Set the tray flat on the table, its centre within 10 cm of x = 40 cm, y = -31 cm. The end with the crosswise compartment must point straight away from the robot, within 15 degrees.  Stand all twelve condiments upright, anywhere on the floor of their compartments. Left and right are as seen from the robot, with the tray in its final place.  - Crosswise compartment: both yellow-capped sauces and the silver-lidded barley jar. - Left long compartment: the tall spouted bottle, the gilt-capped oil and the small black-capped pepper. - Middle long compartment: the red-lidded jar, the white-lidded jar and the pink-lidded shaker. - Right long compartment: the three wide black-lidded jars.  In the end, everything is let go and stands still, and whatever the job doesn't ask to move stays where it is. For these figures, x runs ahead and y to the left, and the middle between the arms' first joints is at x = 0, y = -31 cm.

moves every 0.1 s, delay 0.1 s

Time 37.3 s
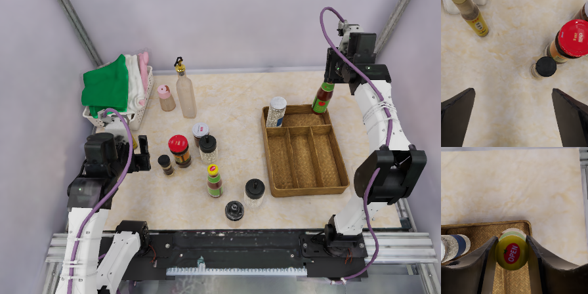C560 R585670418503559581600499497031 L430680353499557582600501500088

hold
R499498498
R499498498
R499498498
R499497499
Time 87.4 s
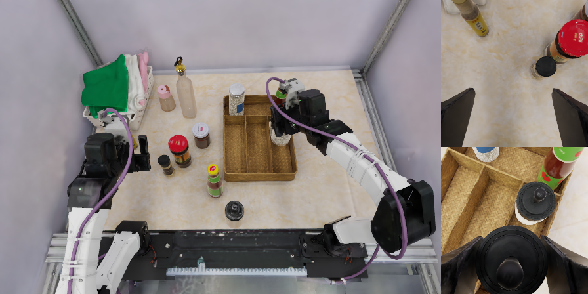C560 R544692388468558575592500539063 L430680353499557582600501500088

R504509501
R502505500
hold
hold
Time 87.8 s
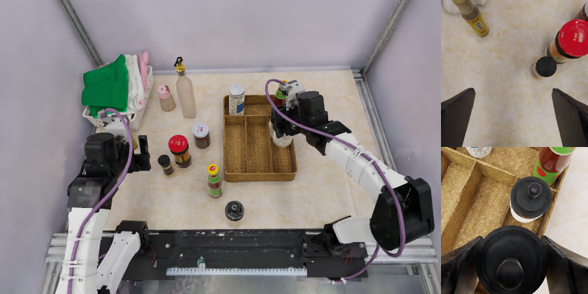C560 R546694388471559575593499537063 L430680353499557582600501500088

hold
hold
hold
R499504500501499501490
R499507502502499501490
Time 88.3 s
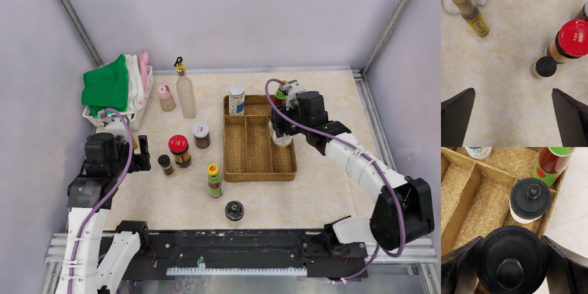C560 R546694388471559575593499537063 L430680353499557582600501500088

R500521502
R500530503
R500537503
R499540504
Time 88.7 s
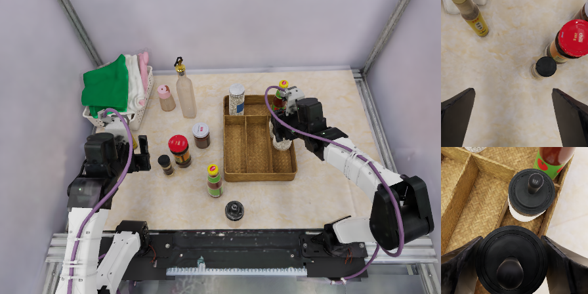C560 R547704387471560575593499536063 L430680353499557582600501500088

R498528506503499501490
R497516508505499502490
R497506508505499501490
R498504506503499501490
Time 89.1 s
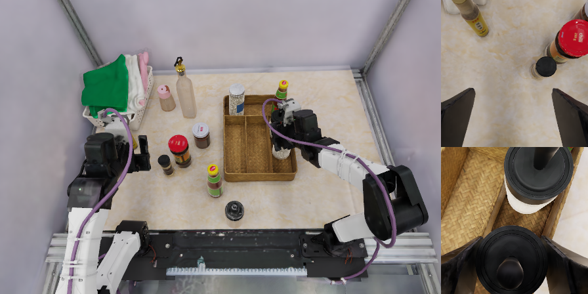C560 R547714387471559575593499536063 L430680353499557582600501500088

R499505502
R499505500
R500504499
R500504499
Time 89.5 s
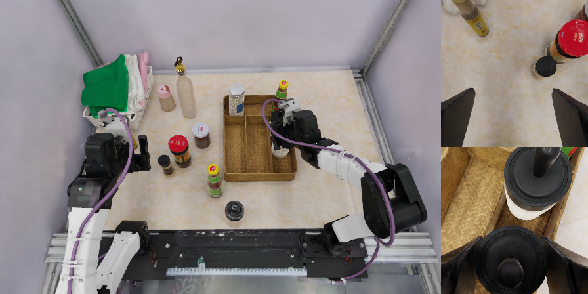C560 R547714388471558576593499536063 L430680353499557582600501500088

R500504499
R500504499
R500504499
R500504499
R500504498
R500504498
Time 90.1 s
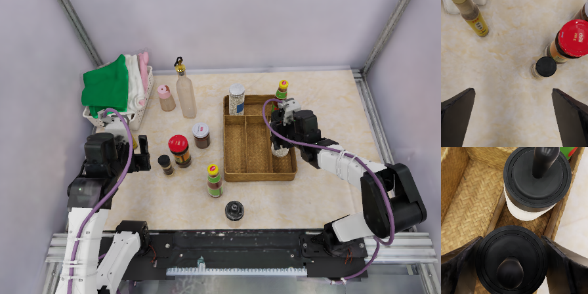C560 R547714389471558576593500536063 L430680353499557582600501500088

R500504498
R500504498
R500503498
R500503498499499499523
R500503498499500499523
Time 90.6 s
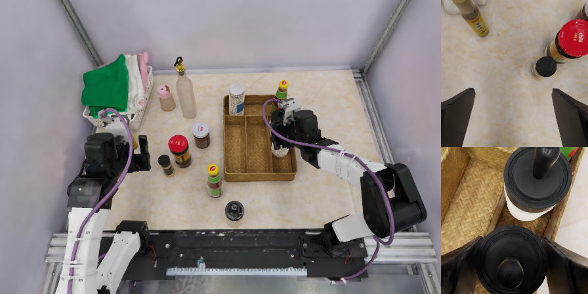C560 R547714389471558576593499536064 L430680353499557582600501500088

R500503498499500500522
R500503497
R500502497
R500502497
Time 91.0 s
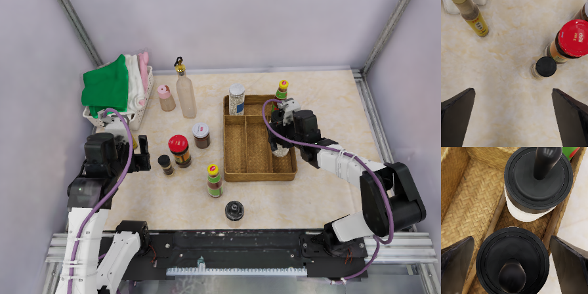C560 R546715389471558576593499537085 L430680353499557582600501500088

R500501498
R501493496498500499500
R502486495
R502472495
R501454499
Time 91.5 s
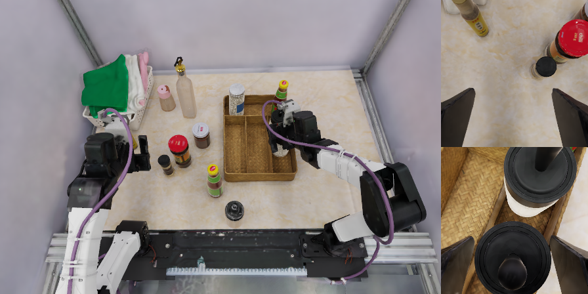C560 R547715387471561574593499537085 L430680353499557582600501500088

R497437497501499501500
R494431490501497501500
R487439467499492500500
R477448447498487499500
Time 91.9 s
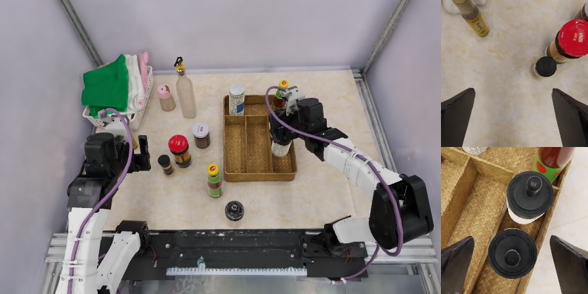C560 R546695388469556577593499538085 L430680353499557582600501500088

R467463431497483498500
R463471426497483498500
R461481426498483497500
R460487428498485497500
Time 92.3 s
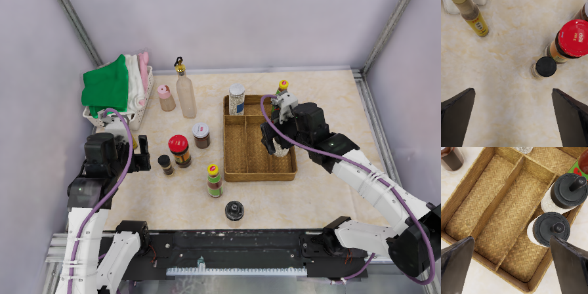C560 R532684366452556568581499558085 L430680353499557582600501500088

R460491432498486497500
R460494435498487498500
R459494440500486500500
R457491444501484503500
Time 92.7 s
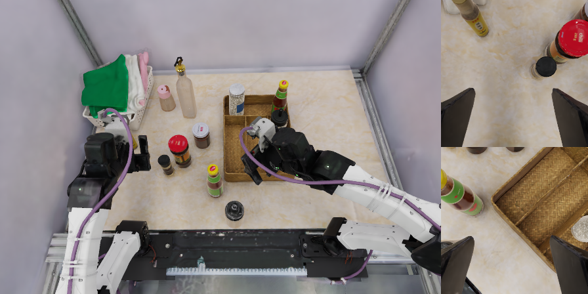C560 R515684343438558554565499576085 L430680353499557582600501500088

R459496447501479503500
R460503448499474502500
R465508456500474502500
R469513460500473501500
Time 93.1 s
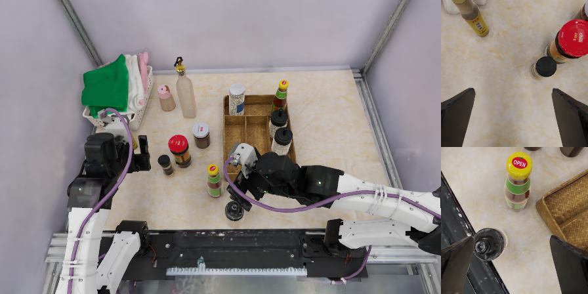C560 R504685326427557536545500590085 L430680353499557582600501500088

R481520473501481500500
R490523484501488499500
R495515492501494500500
R496505496501496501500
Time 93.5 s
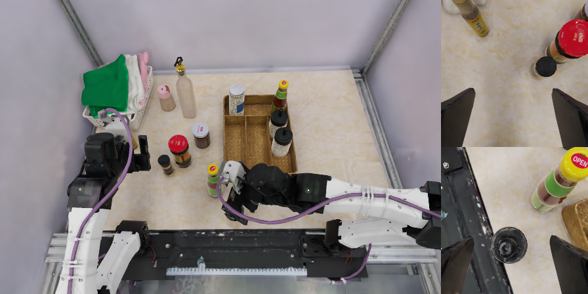C560 R501693320424560525531500595085 L430680353499557582600501500088

R494496498502497502500
R495496498501498502500
R496497498
R497497498
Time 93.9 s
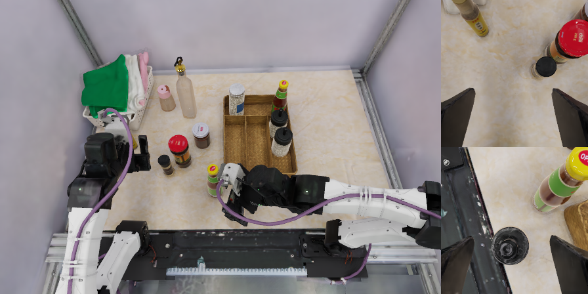C560 R500693320423559524530500595085 L430680353499557582600501500088

R497498498
R498498498
R499498499
R499498500
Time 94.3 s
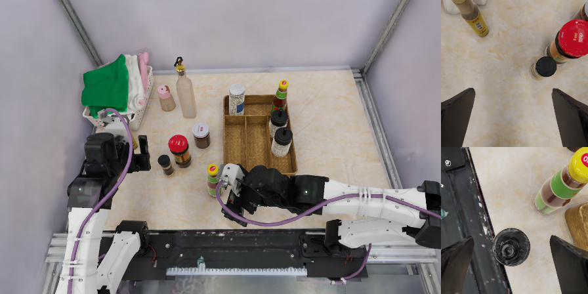C560 R499693319423559524529500596085 L430680353499557582600501500088

R499498500
R499498501
R500498501
hold
R500498501
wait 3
R498505501501500502500
R496511501501500503500
R496526501
R499542499
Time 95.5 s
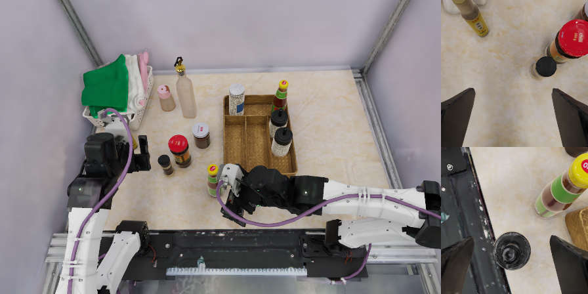C560 R498694319421556524529500596085 L430680353499557582600501500088

R500550499
R499550499
R499541500501500500500
R499533501501500501500
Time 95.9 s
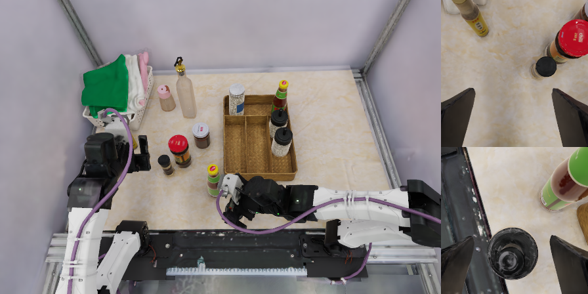C560 R499710319423559523529499596085 L430680353499557582600501500088

R499519501
R500510501
R501505501
R502505500
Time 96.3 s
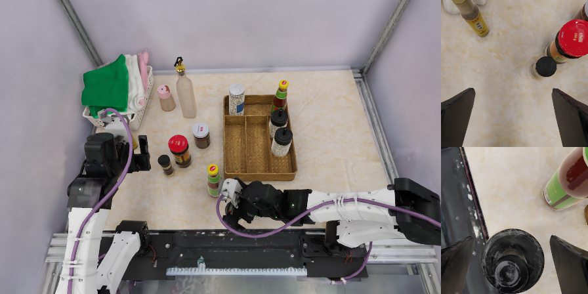C560 R498713319422557524528499596085 L430680353499557582600501500088

R504507500
R505508499
R505508499
R503506500
